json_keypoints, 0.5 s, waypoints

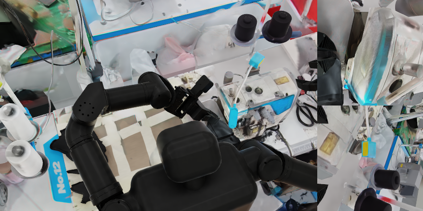R 265 -549 299, 72 39 -57, 48 -88 0, 94. L 273 -236 134, -21 -67 -71, -95 -5 32, 9. Camera -251 197 1327, 48 -18 -86, -35 -94 0
{"right": {"points": [179.0, -596.3, 367.9, 237.7, -499.0, 299.0, 292.7, -599.3, 299.2]}, "left": {"points": [298.3, -155.1, 218.8, 259.5, -236.5, 138.3, 287.4, -235.1, 128.8]}}

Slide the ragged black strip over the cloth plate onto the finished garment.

{"left": {"points": [458.0, -152.5, 229.5, 463.2, -234.2, 141.2, 483.0, -231.8, 142.4]}}
